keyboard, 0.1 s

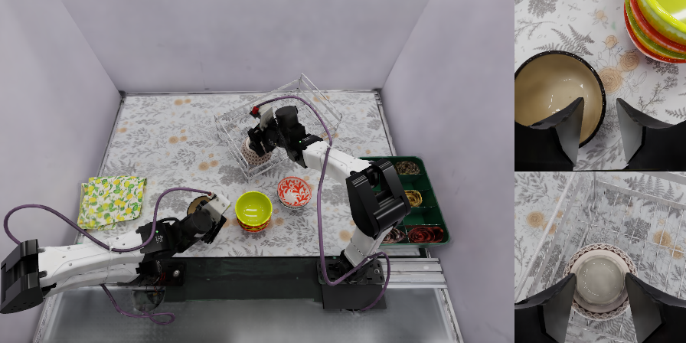R -10 746 534, -68 48 56, 64 1 77, 57. L -144 824 275, 42 65 63, 77 12 -63, 38. Camera 888, -1 88 48, 100 1 0

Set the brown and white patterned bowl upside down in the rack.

R> f2 x40 L> f1
